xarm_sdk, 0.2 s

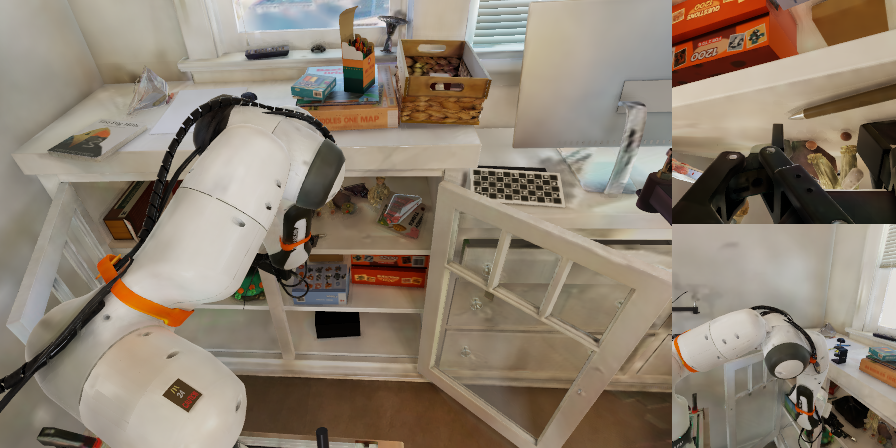R 706 -18 42, 70 -36 -62, 46 89 0, 57. Camera -186 -253 853, 76 12 -64, 10 -99 -7
arm.set_servo_cartesian([706.2, -17.9, 42.2, -180.0, 51.8, 152.8])
arm.set_gripper_position(550)

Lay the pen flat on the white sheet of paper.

arm.set_servo_cartesian([731.6, -16.6, 32.6, -180.1, 51.9, 152.7])
